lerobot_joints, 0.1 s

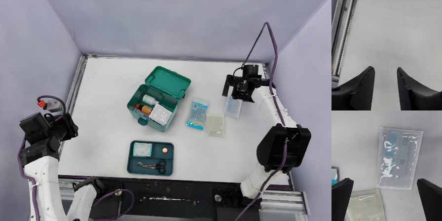R joints -1 117 96 -41 6 11, 472 -319 101, 46 -10 -88, -22 -98 0, 91. L joints 31 58 48 -38 10 10, 243 424 175, 66 20 -72, 28 -96 0, 34. Camera 49 10 866, 39 2 -92, 5 -100 0
{"right_j1.pos": -0.7, "right_j2.pos": 117.2, "right_j3.pos": 95.9, "right_j4.pos": -41.1, "right_j5.pos": 6.0, "right_j6.pos": 10.6, "right_grip.pos": 99, "left_j1.pos": 30.6, "left_j2.pos": 57.7, "left_j3.pos": 48.4, "left_j4.pos": -37.7, "left_j5.pos": 9.9, "left_j6.pos": 10.4, "left_grip.pos": 37}

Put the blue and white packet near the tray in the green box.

{"right_j1.pos": -2.7, "right_j2.pos": 121.2, "right_j3.pos": 94.7, "right_j4.pos": -37.5, "right_j5.pos": 6.1, "right_j6.pos": 10.6, "right_grip.pos": 100, "left_j1.pos": 30.6, "left_j2.pos": 57.7, "left_j3.pos": 48.4, "left_j4.pos": -37.7, "left_j5.pos": 9.9, "left_j6.pos": 10.4, "left_grip.pos": 37}
